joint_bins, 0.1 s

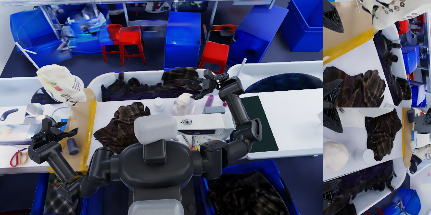R joints -43 -53 25 -91 -20 28 77, 535 -237 279, 21 74 -64, 97 -21 7, 92. L joints 9 31 53 -101 -7 35 -87, 373 551 199, 71 -41 -57, -48 -88 3, 92. Camera -188 -27 1308, 51 -1 -86, -5 -100 -2

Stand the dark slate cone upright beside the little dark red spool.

127 128 129 128 128 128 128 255 128 128 128 128 128 128 128 255
